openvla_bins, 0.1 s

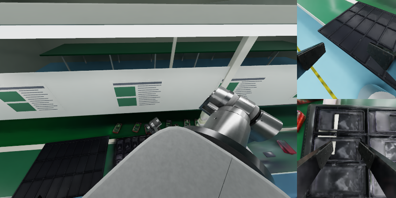R 160 399 947, 49 60 64, 16 65 -74, 57. L -687 615 576, -52 18 83, 69 -48 54, 94. Base. Head -45 41. Camera 942, 0 -75 -66

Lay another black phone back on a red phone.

127 128 128 128 127 128 177 128 128 128 128 128 128 255 128 128 128 128 128
